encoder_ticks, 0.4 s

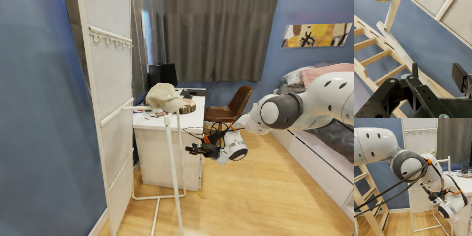R joints -18 86 4 -67 88 60 79, 598 122 72, -1 89 45, 68 34 -65, 50. Camera 101 420 481, 84 -38 -39, -43 -90 -3
1844,3021,2091,1284,3049,2736,2952,50

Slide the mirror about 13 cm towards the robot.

1894,2984,2031,1187,3010,2837,2653,49
